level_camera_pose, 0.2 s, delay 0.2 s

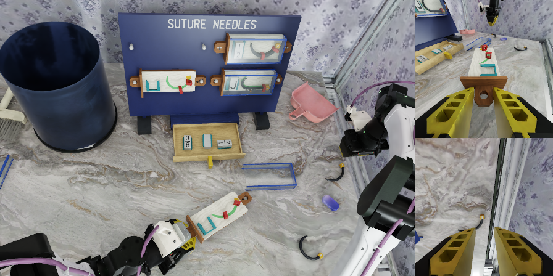R 498 770 440, 6 100 8, 99 -7 12, 28. L 36 784 201, 78 34 52, 56 0 -83, 28. Camera 841, 9 85 51, 99 -11 0
R624692360506600508599493512028 L509696300578534552556500417028

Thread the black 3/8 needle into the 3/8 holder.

R625693356501600500599499514027 L509696300578534552555500417014
